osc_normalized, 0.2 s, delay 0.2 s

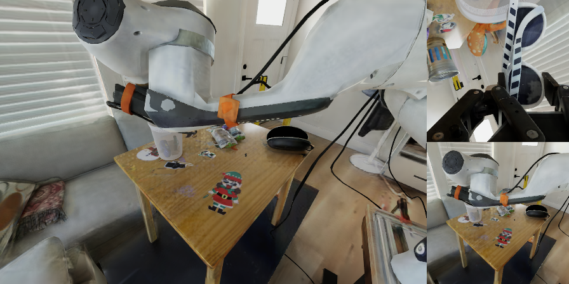R 802 145 235, 50 -72 -48, 86 38 33, 46. Camera 384 514 376, 48 -70 -52, -82 -57 1

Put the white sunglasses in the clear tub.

[-0.007, -0.005, -0.098, 0.000, 0.000, 0.000, 0.85]
